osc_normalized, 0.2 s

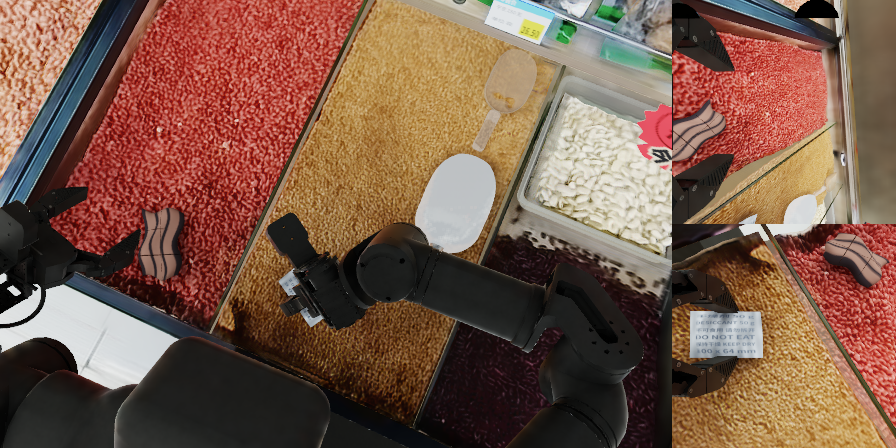R 271 21 21, 3 23 -97, 84 -53 -10, 60. L 272 345 130, 79 -22 -57, -28 -96 -2, 108. Camera 134 -78 1083, 24 9 -97, 36 -93 0

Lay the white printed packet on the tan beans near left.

[-0.018, 0.002, -0.033, 0.000, 0.000, 0.000, 0.64, 0.000, 0.000, 0.000, 0.000, 0.000, 0.000, -1.00]
